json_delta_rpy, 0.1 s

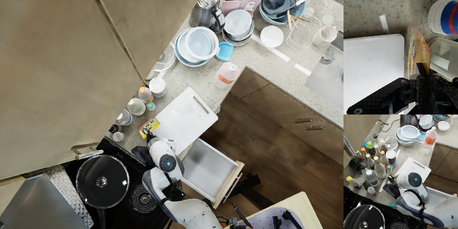R 765 277 139, 45 12 -88, 85 23 47, 2. Camera 702 173 1436, 7 -3 -100, -44 -90 0

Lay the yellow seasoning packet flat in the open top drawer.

{"arm": {"position": {"x": -0.3, "y": -0.8, "z": 1.7}, "grip": 0.00}}
